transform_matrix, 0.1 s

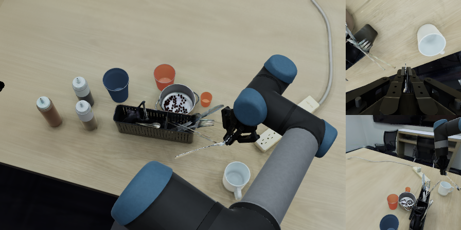R 427 84 218, -38 18 -91, -38 -92 -3, 4. Camera -26 52 1360, 36 17 -92, 42 -91 0
matrix: 0.842 -0.380 -0.383 0.427 -0.334 -0.925 0.184 0.084 -0.424 -0.027 -0.905 0.218; gripper: 0.004

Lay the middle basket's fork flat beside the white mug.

matrix: 0.924 -0.182 -0.337 0.428 -0.119 -0.973 0.200 0.068 -0.364 -0.145 -0.920 0.212; gripper: 0.000
